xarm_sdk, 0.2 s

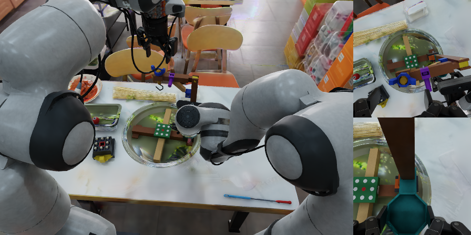R 478 -12 128, 50 -3 -87, -9 -100 -1, 64. L 556 118 447, 6 1 -100, -37 -93 -3, 74. Camera -120 -2 952, 63 5 -78, 8 -100 0
right.set_servo_cartesian([478.4, -12.4, 127.6, -179.1, -29.8, -5.7])
right.set_gripper_position(607)
left.set_servo_cartesian([555.8, 118.2, 446.6, -178.1, -3.0, -21.7])
left.set_gripper_position(701)

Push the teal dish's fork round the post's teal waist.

right.set_servo_cartesian([477.1, -13.1, 126.9, -178.9, -30.3, -5.9])
right.set_gripper_position(231)
left.set_servo_cartesian([555.9, 118.3, 446.6, -178.1, -3.0, -21.7])
left.set_gripper_position(707)
